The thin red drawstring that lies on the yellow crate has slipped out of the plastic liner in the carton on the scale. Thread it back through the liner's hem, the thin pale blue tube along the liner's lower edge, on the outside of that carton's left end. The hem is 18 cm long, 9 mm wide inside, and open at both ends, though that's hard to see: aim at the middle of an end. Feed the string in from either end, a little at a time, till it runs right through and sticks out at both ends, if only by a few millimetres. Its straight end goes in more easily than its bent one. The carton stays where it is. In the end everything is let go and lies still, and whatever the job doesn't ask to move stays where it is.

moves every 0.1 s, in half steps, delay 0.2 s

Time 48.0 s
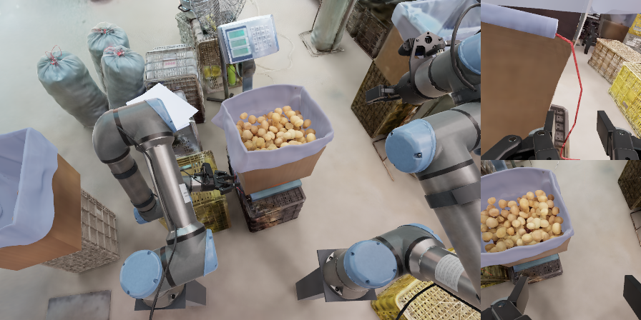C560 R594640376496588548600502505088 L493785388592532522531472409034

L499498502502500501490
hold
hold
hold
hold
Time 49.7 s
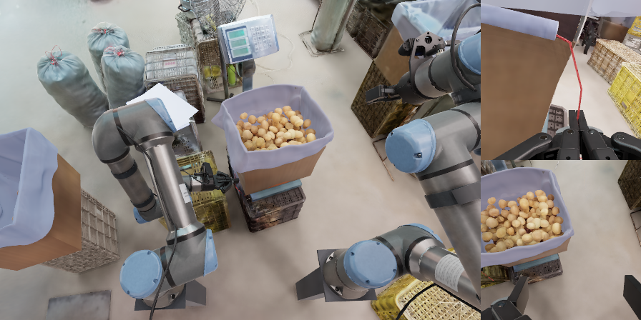C560 R594640376496588548600502505088 L493784388592532520531467411001

L504484474456500492499
L505482477456500492499
L505482478456500492499
L504480480456500494499
L502478482456498494499
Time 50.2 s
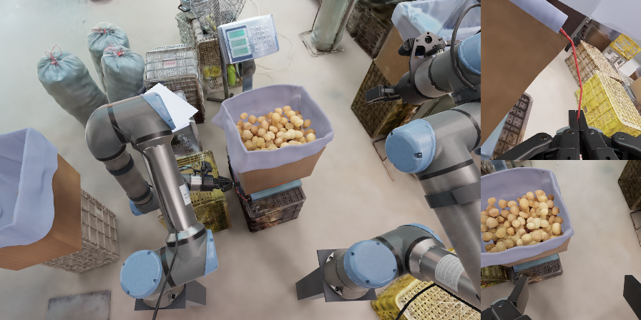C560 R594640376496588548600502505088 L495781382595531509528436428001

L503478484456498494499
L503476484456498492499
L502476486456500492499
L502472488456500492499
L501474490456500492499
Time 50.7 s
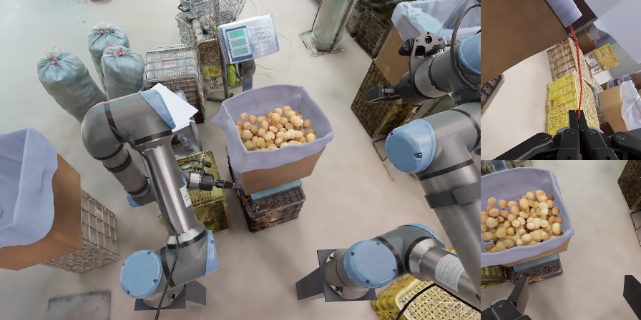C560 R594640376496588548600502505088 L496775377596527499524414455001

L500472494462500494499
L501472496466500493499
L498470506470500495499
L499472510470500495499
L496476520470500497499
